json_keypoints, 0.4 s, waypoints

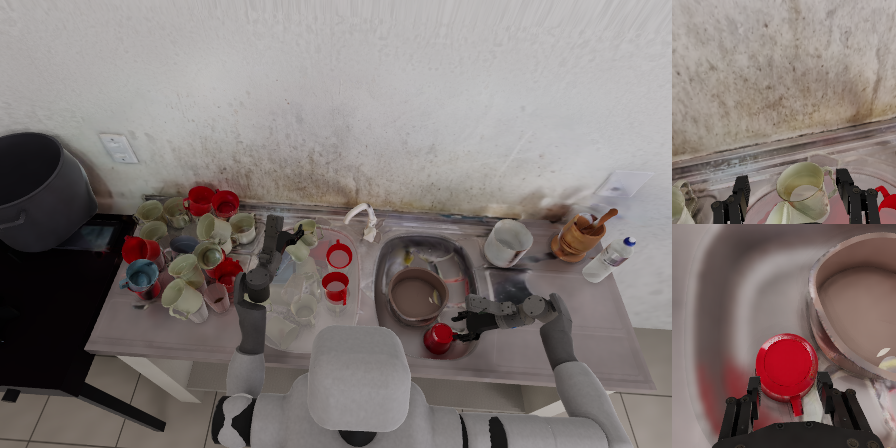R 350 -318 138, 4 67 -74, 100 -5 0, 48. L 571 219 307, 95 -15 -26, -16 -99 1, 72. Camera -117 42 1316, 57 2 -82, 7 -100 2
{"right": {"points": [345.7, -398.3, 226.3, 316.3, -315.8, 137.5, 384.1, -319.5, 137.6]}, "left": {"points": [456.7, 237.9, 338.7, 563.8, 173.7, 307.8, 578.4, 264.9, 307.0]}}

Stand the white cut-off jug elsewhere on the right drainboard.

{"right": {"points": [346.6, -399.8, 231.8, 317.6, -317.9, 142.8, 383.4, -320.9, 142.9]}}
